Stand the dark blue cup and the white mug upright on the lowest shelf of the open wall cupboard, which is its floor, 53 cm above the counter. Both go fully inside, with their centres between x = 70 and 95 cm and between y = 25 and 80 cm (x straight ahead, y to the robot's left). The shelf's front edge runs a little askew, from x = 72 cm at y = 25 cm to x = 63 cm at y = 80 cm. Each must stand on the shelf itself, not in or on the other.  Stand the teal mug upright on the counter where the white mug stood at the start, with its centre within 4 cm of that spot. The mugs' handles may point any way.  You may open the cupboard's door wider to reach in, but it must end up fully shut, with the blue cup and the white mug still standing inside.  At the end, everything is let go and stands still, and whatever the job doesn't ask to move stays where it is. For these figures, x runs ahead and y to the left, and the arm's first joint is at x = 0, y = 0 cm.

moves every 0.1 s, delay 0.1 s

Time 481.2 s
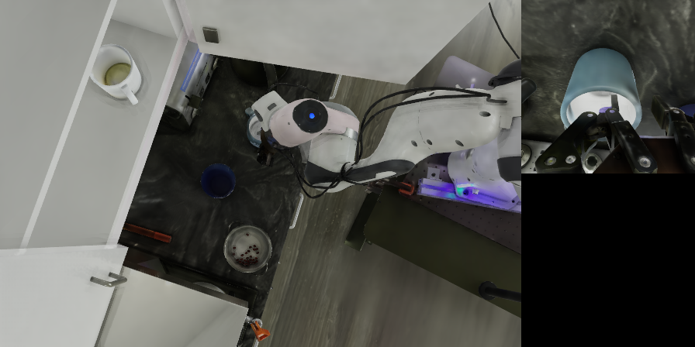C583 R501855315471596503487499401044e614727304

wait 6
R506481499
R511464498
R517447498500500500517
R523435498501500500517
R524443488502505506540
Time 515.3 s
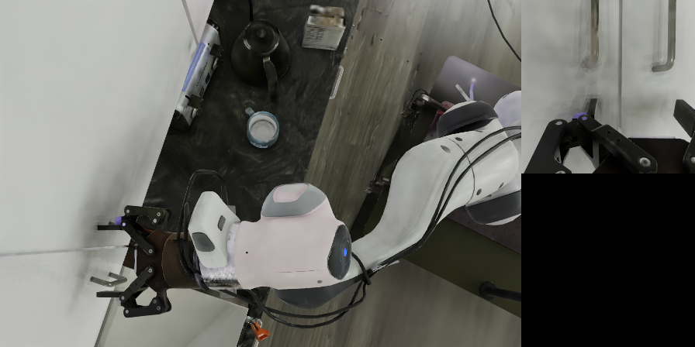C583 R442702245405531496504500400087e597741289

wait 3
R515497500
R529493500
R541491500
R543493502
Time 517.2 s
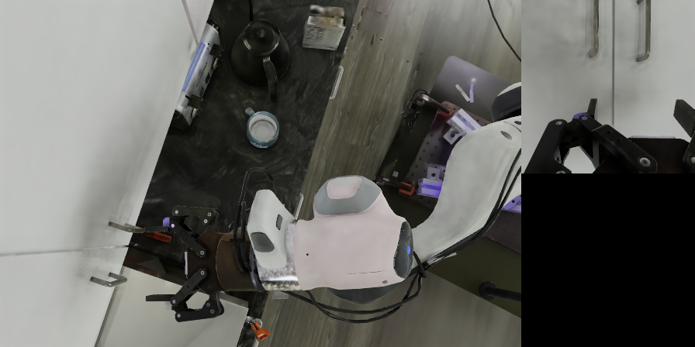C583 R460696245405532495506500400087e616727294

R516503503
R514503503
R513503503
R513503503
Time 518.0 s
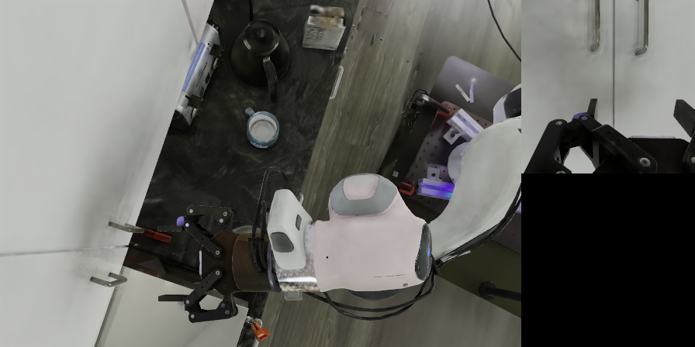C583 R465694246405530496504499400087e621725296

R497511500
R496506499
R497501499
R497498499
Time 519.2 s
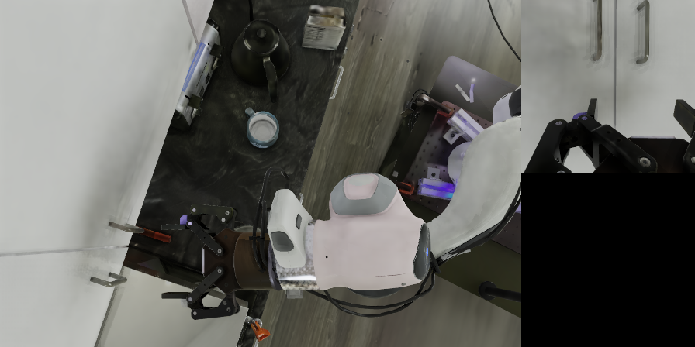C583 R465696246405531496504500400087e622725296

R497501499
R497501499
R497501499
hold
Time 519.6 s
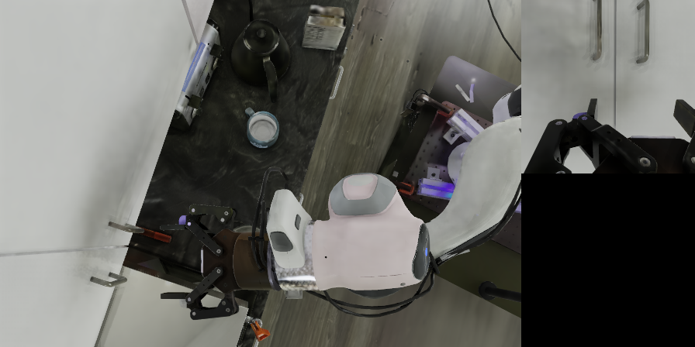C583 R464696246405531496504500400087e622725296

hold
hold
hold
hold
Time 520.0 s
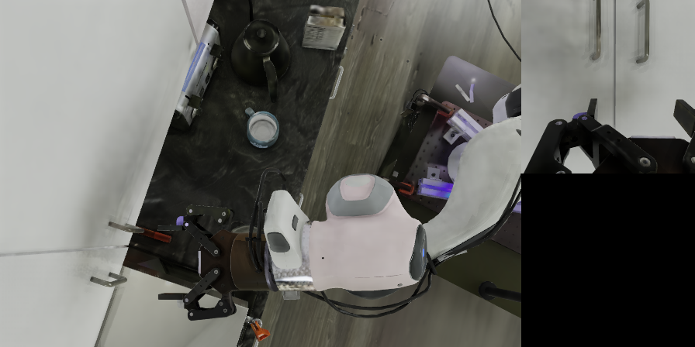C583 R464696246405531496504500400087e621725296

hold
hold
hold
hold
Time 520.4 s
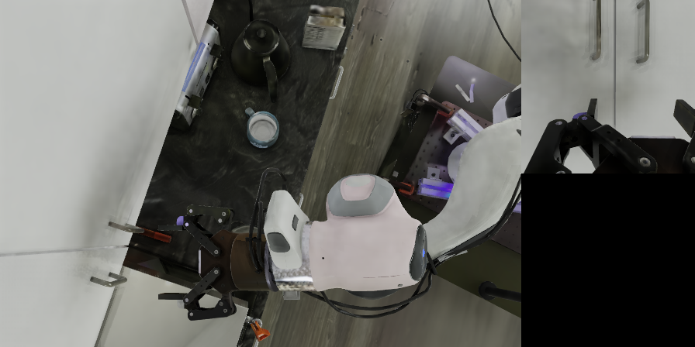C583 R464696246405531496504500400087e621725296

hold
hold
hold
hold
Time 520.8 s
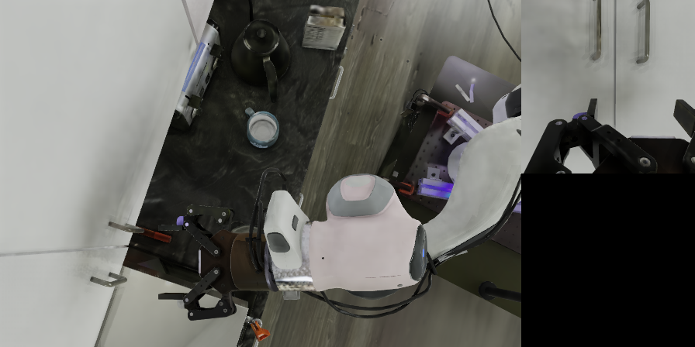C583 R464696246405531497504500400087e621725296

hold
hold
hold
hold
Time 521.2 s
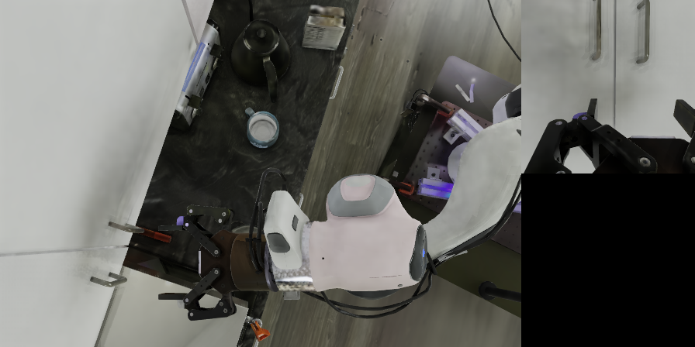C583 R464696246405531496504500400087e621725296

done
